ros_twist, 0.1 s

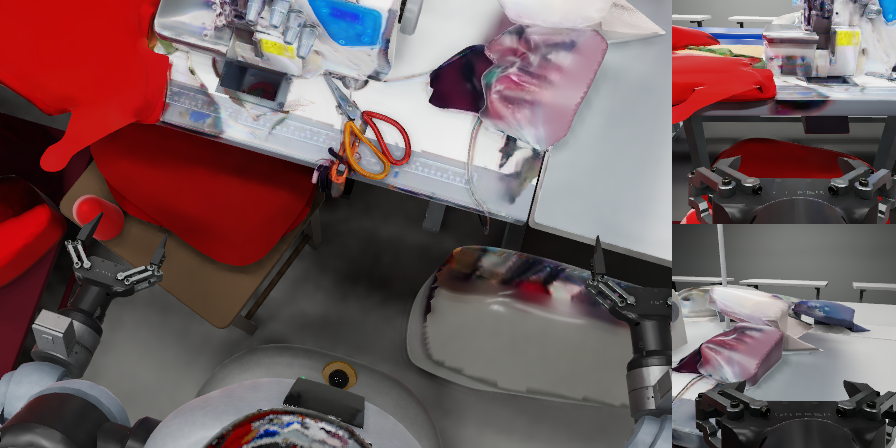R 428 -342 117, 93 24 -26, 26 -97 1, 103. L 266 354 1, 92 -3 -39, -3 -100 1, 103. Camera 129 -4 1173, 18 5 -98, 28 -96 0

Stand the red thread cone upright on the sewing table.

right_twist: {linear: {x: 0.000, y: 0.000, z: 0.000}, angular: {x: 0.00, y: 0.00, z: 0.00}}
right_gripper: {position: 0.103}
left_twist: {linear: {x: -0.121, y: 0.145, z: -0.110}, angular: {x: -0.01, y: -0.01, z: 0.03}}
left_gripper: {position: 0.103}
